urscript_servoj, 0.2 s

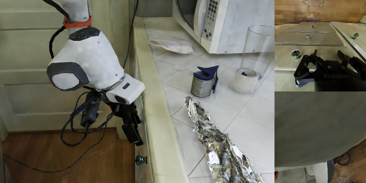R joints -27 38 11 -144 20 207 -12, 466 -177 -157, 33 -16 -93, 46 89 1, 88. Camera 214 -592 319, 42 72 -55, 86 -51 0
servoj([-0.4628, 0.6681, 0.1867, -2.5192, 0.3525, 3.6046, -0.2131])
rq_move(0)

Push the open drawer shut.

servoj([-0.4727, 0.5600, 0.2009, -2.6312, 0.3545, 3.6057, -0.2106])
rq_move(1)
